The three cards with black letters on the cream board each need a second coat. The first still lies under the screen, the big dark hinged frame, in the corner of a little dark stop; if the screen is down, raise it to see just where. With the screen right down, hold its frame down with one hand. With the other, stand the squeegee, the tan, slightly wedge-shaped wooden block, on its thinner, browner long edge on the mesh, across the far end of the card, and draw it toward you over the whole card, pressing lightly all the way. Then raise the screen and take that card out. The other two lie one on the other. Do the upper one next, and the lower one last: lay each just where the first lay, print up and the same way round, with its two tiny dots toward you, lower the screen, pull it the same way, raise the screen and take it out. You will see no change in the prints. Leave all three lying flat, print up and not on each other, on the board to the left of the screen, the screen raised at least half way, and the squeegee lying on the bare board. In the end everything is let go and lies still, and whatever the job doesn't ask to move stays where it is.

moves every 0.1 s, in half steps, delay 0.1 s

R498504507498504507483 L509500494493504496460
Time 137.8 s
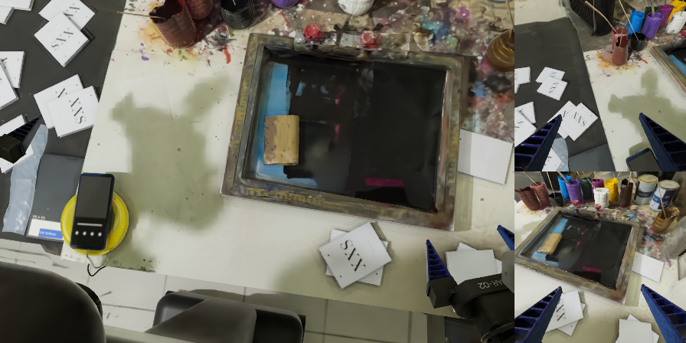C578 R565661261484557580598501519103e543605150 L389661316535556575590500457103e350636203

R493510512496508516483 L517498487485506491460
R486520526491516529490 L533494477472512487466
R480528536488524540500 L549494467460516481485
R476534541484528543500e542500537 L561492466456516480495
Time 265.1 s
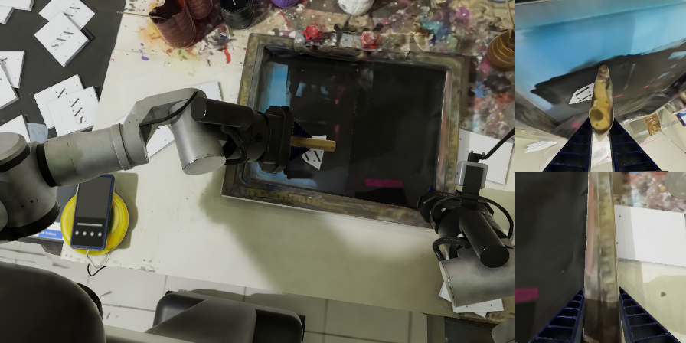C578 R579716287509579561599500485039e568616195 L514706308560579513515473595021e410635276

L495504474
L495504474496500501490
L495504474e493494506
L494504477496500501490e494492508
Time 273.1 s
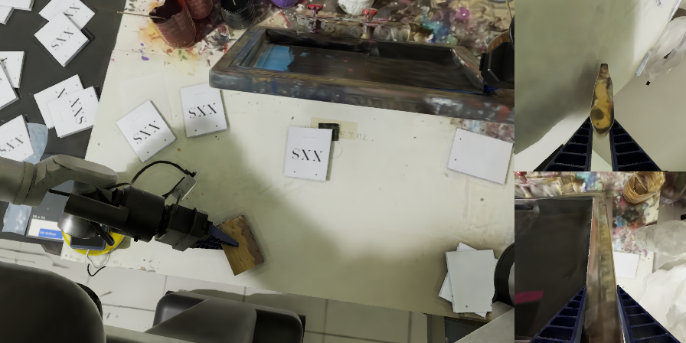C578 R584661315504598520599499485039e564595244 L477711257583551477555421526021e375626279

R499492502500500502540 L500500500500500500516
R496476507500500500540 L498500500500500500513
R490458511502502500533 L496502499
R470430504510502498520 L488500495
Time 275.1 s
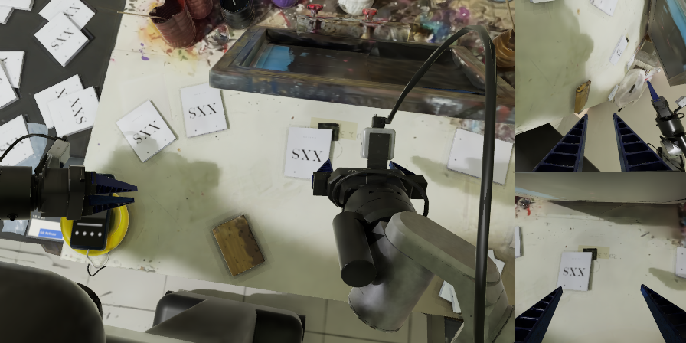C578 R530681293500575567600503496103e573600206 L431686282585551511542420544036e338597259

R435616527506510499500 L392488579500482500500
R439598545503510495500 L392488579500484500500
R445588551499510494500 L390488580500484500500
R461562539497508497500 L394488579500484502500
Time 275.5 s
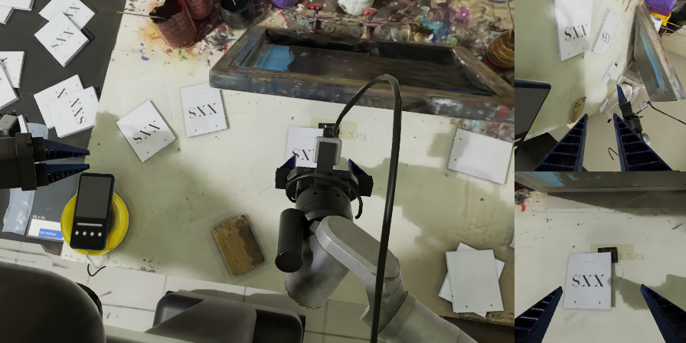C578 R517702301507570571599501489103e559632208 L410682298584549521534420550036e336591257

R477540522 L401488573499484502500
R489522507 L427490554500490502500
R493512498 L451496535500494502500
R496508493 L479500516
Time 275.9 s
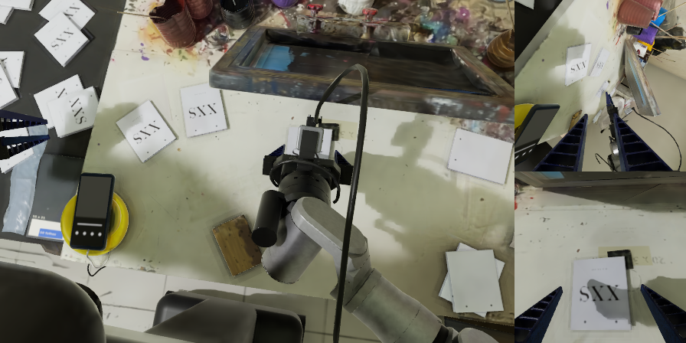C578 R513708306510570570599500486103e551640214 L392679311582550528530421553036e336591257

R494506493 L493502506
R494506493
R494508493
R497506495
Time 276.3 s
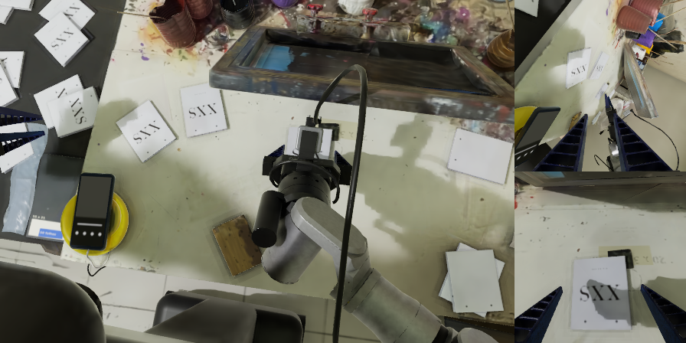C578 R513708306510571570599500486103e551640214 L391679312581550529530421553036e336591258

R499504496
hold
hold
R500510498
R500516498
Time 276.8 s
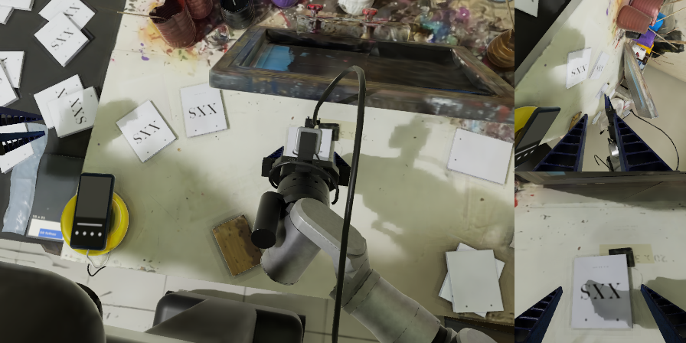C578 R513709306509571570599500487103e551640214 L391680312581550529530421553036e336591258

R500526498
R500532498500502500500
R500530498
R500526498
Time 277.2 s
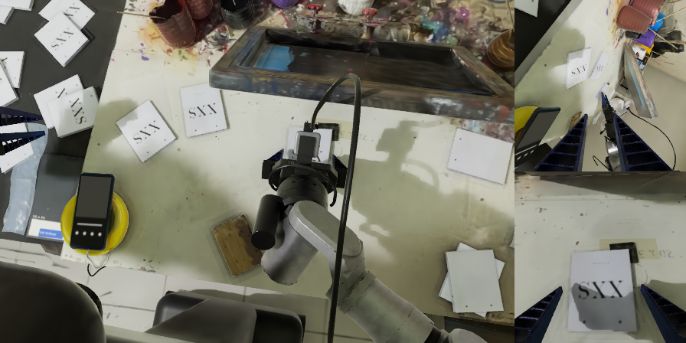C578 R512714305510571570599500486103e549642213 L391680312581550529530421553036e336591258

R500516500
R502510500
hold
hold
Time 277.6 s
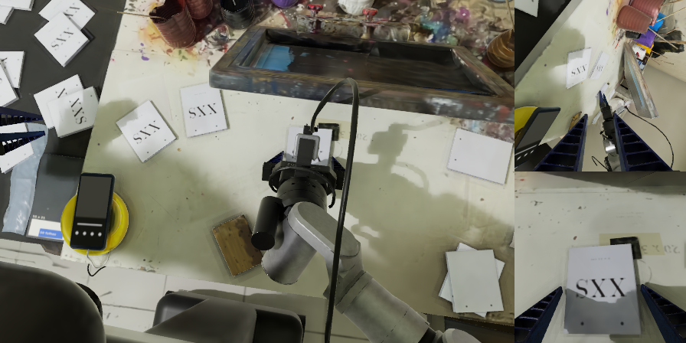C578 R512717305510571570599500486103e548643213 L391680312581550529530421553036e336591258

hold
hold
R498500500502500500473
R498500500502500500473
R500498498498500500485
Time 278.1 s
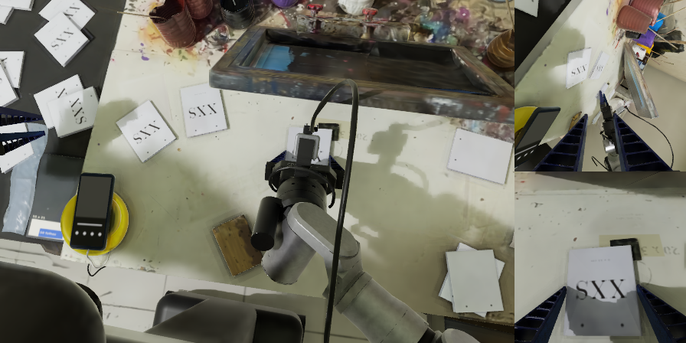C578 R512717306510570570599500486089e548643213 L391680312581550529530421553036e336591258

R500494498498500500490
R487474497500498500490
R475456498500494498490
R434446494500484500490
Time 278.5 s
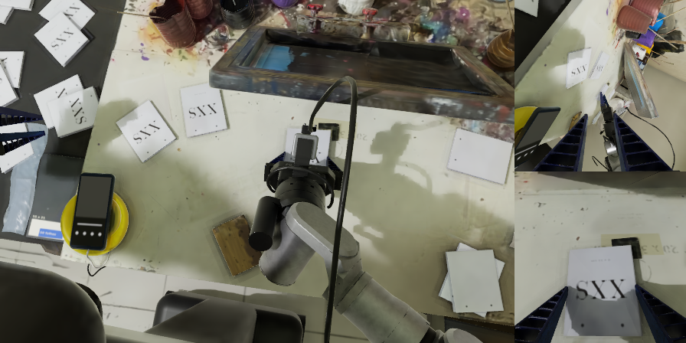C578 R511714304509572569599500487087e548643213 L391680312581550529530421553036e336591258

R404446490500476500490
R377462480500472500490
R368474478500470500490
R365490473499468502490
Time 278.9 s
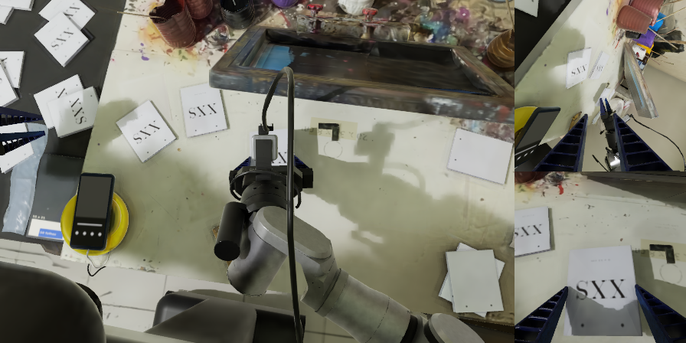C578 R490706301498572569600499504087e544644217 L391680312581550529530421553036e336591258

R367498472500468502490e443530513
R372510467502466500490e441530505
R377520462502466500490
R404532471502474500490
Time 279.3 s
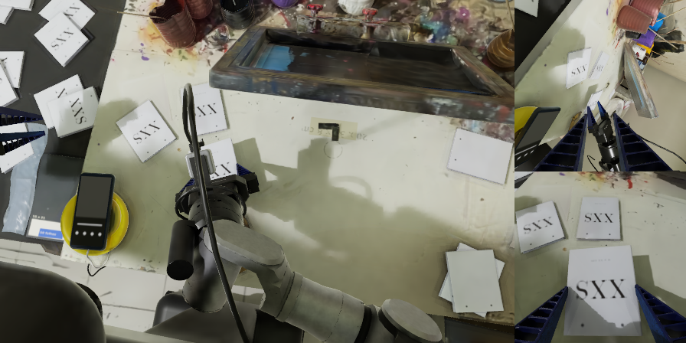C578 R462706294480572566596500528087e534650220 L391680312581550529530421553036e336591258

R427540482502480500490
R465544491502490500490
R489540499
R502528500
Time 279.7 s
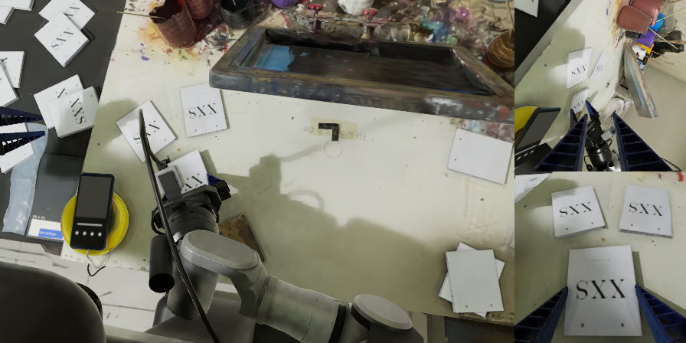C578 R450714290472572564592501539087e527652221 L391680312581550529530421553036e336591258

R500514500
R500504500
hold
hold
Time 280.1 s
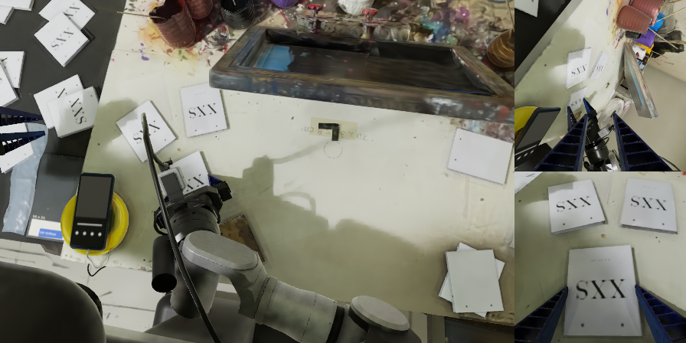C578 R449717290472571564592500539087e527653221 L391680312581550529530421553036e336591258

hold
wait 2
R502502500500498498517
R502500500500498498517
R504482501500500500512
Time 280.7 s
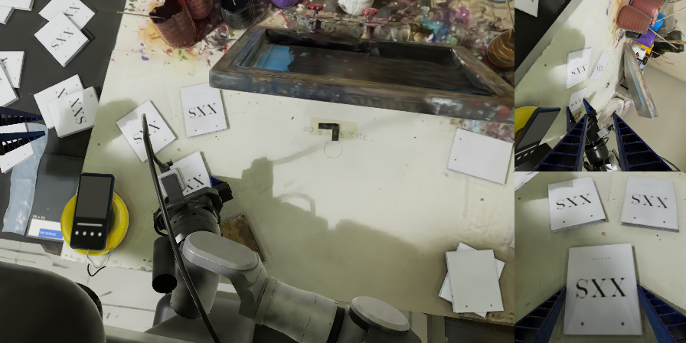C578 R450718290472572564592500539096e527653221 L391680312581550529530421553036e336591258

R503464505
R529450501494504500500
R555440496489506497500
R585442495484510496500
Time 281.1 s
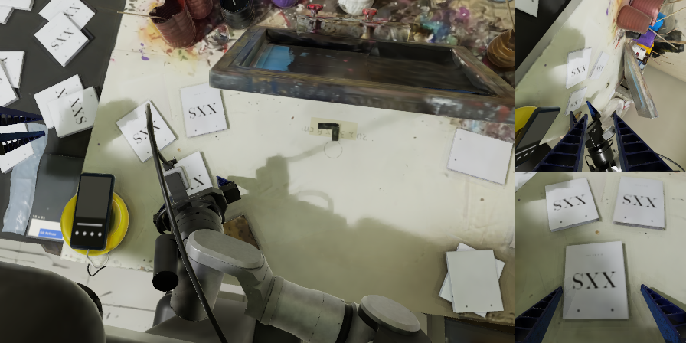C578 R455712288475575561593501537103e531651221 L391680312581550529530421553036e336591258

R604452488478514495500
R614456487476516494500
R614456485476514494500
R616458485476514494500e556460494
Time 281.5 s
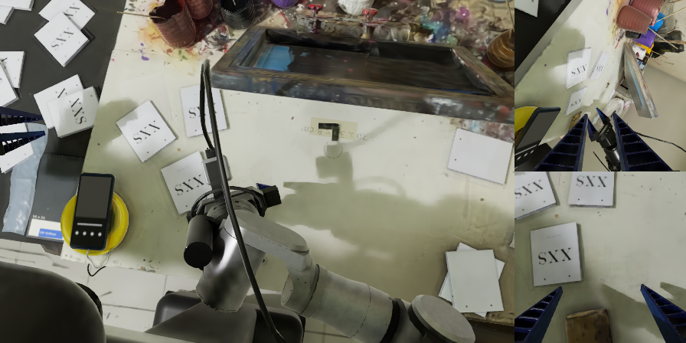C578 R477704283484587547596503527103e544644222 L391680312581550529530421553036e336591258

R615458483477516491500e553458490
R610462480479518491500
R603462482480516493500
R574470489486512495500
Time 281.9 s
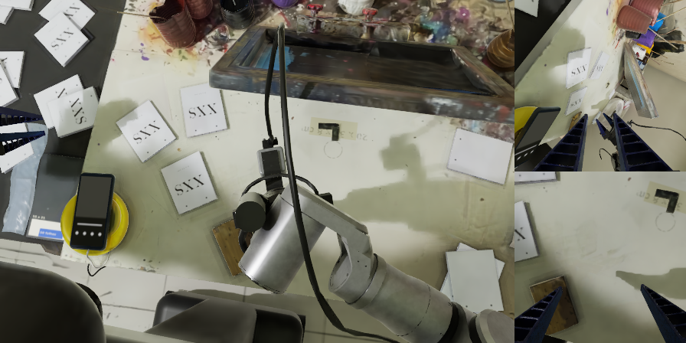C578 R501697277494595531599502515103e555635221 L391680312581550529530421553036e336591258

R549476498493506496500
R520488499e517474510
R508492506e511482510
R499496504
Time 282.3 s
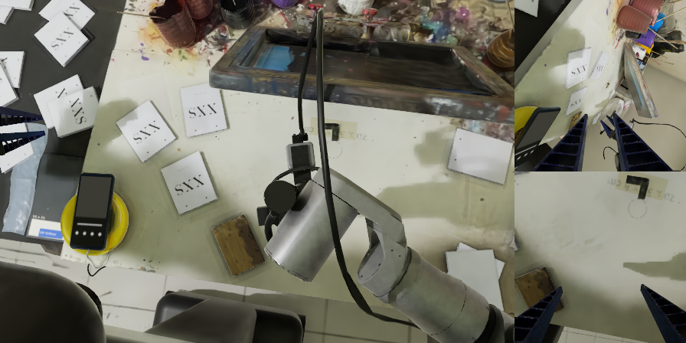C578 R510694275497597525599500511103e560629221 L391680312581550529530421553036e336591258

R497498503
R497498503
R497496503
R499496502
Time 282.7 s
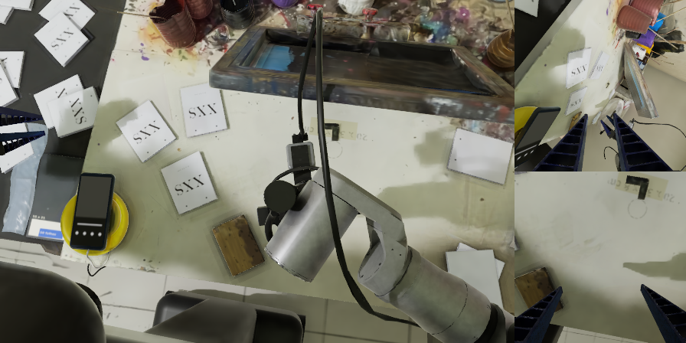C578 R510694276497597525599500511103e560628221 L391680312581550529530421553036e336591258

hold
hold
hold
hold
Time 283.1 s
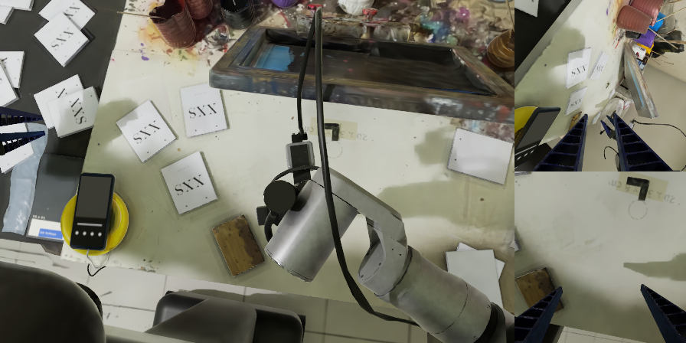C578 R509693276497597525599500511103e560628221 L391680312581550529530421553036e336591258

hold
hold
hold
hold
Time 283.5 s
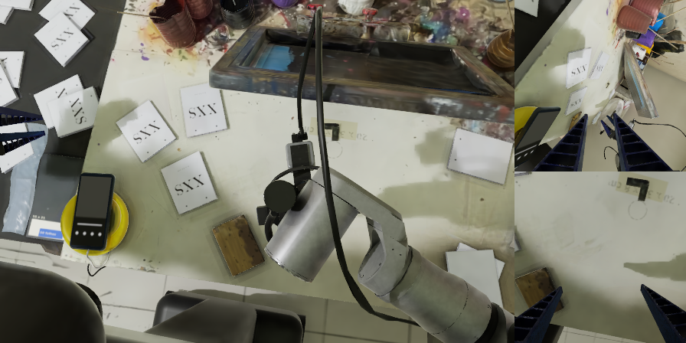C578 R509693276497597525599500511103e560628221 L391680312581550529530421553036e336591258

done
